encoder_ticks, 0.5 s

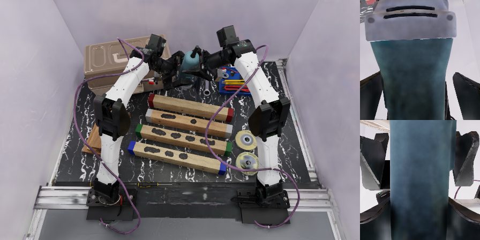R joints 19 127 135 -63 -48 118, 444 4 307, 12 82 -56, -97 -1 -23, 55. L joints -22 128 129 -59 37 -117, 461 -12 246, 18 -72 -67, 97 1 25, 91. Camera -179 11 947, 51 2 -86, 1 -100 -2
2266,3488,3581,1329,1506,3391,55,1801,3506,3520,1381,2464,713,91

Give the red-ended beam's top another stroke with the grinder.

2263,3479,3564,1356,1479,3389,14,1801,3506,3518,1384,2465,709,91
